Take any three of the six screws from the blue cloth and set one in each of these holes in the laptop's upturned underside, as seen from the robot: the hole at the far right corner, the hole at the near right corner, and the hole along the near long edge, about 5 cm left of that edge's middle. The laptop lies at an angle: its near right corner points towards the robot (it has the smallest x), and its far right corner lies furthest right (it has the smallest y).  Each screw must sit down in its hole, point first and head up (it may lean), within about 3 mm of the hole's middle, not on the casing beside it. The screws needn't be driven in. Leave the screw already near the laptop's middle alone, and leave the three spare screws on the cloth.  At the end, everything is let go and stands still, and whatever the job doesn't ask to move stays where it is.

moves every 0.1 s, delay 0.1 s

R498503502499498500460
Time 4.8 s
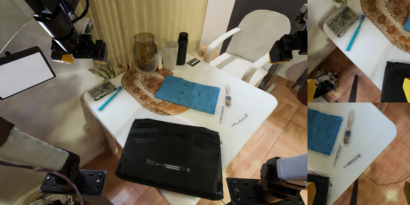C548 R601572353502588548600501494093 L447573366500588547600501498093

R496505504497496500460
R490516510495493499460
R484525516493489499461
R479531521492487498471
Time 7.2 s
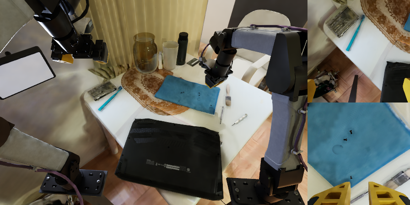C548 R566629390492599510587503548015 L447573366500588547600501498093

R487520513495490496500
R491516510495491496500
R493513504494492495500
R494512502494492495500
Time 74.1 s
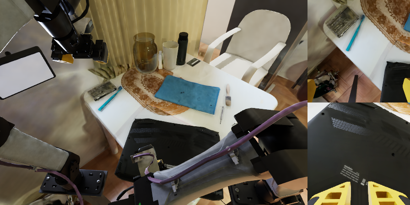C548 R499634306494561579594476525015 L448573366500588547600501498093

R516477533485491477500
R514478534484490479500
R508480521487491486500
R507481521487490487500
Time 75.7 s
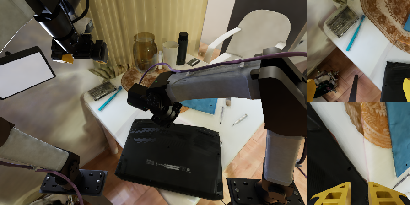C548 R517627349521587545559452565015 L448573366500588547600501498093

R507501530483484496500
R505501527483485497500
R505500530484484499500
R504500531483483500500
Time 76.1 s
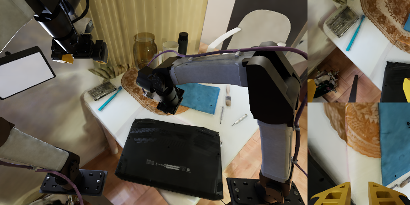C548 R522628361523591535549459577015 L448573366500588547600501498093

R504501529484483501500
R505502531484483502500
R506504530484482503500
R503503528485482504500
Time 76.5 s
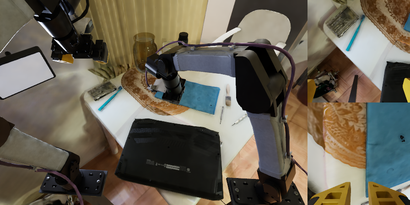C548 R527629373521595525538469587015 L448573366500588547600501498093

R504505529486482505500
R504506529486480506500
R502506526487482507500
R503509526487481508500
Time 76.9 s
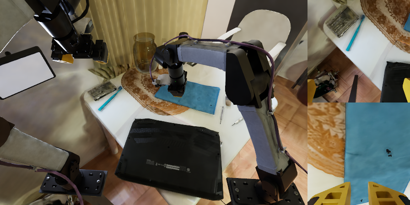C548 R531632386517597517525479595015 L448573366500588547600501498093

R502510523488481509500
R500510521489481509500
R497506511491486508500
R495506506493487508500
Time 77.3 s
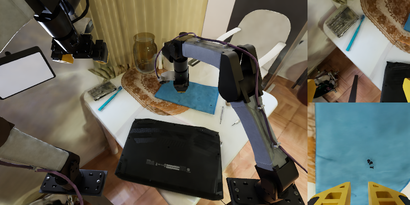C548 R535636395511599511513488598015 L448573366500588547600501498093

R493506503494488508500
R492506505495489509500
R494506507495491508500
R494504506496493508500
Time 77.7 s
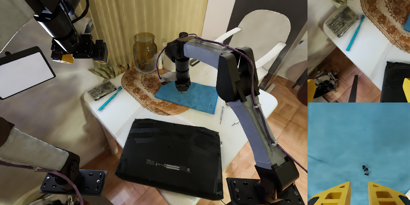C548 R536640398507600507502493600015 L448573366500588547600501498093

R493503503497494507500
R492503500497495507500
R491505500497495507500
R491507501497496508500
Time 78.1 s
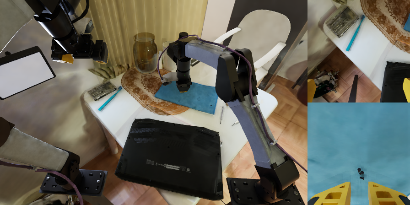C548 R537641400505600505497495600015 L448573366500588547600501498093

R492508502497496507500
R492506502498498507500
R491503502499498507500
R490500502500499507500
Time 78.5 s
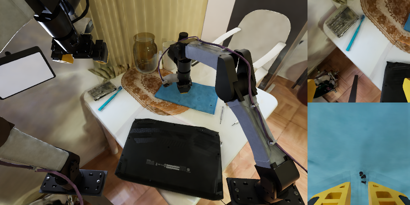C548 R537643400505600503494497600015 L448573366500588547600501498093

R490500502500499507500
R491500501499499506500
R492499501499500505500
R494499501500500504500
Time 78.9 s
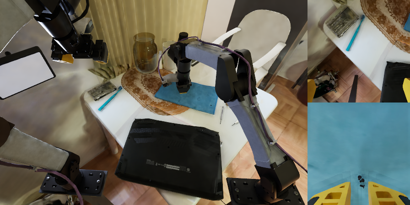C548 R536644400501600503493497600015 L448573366500588547600501498093

R496499502
R498499502
hold
hold
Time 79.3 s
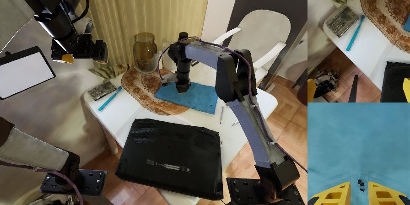C548 R534644400498600503493497600015 L448573366500588547600501498093

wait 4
R500500500
R500501499
R500502499
R500502499
R500502499
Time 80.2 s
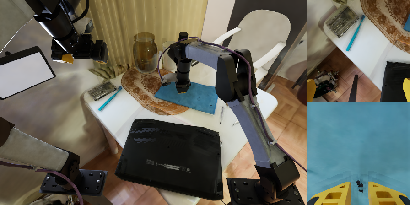C548 R534644401498600503494497600015 L448573366500588547600501498093

hold
R500502499
R500502499
R500503499
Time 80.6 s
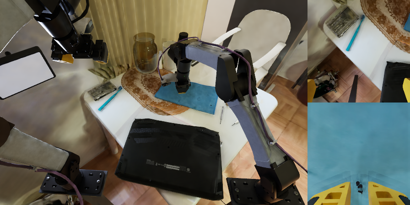C548 R534644401498600503494496600015 L448573366500588547600501498093

R500503499
R500503499
R500503498
R501503498
R501503498
R500502498
hold
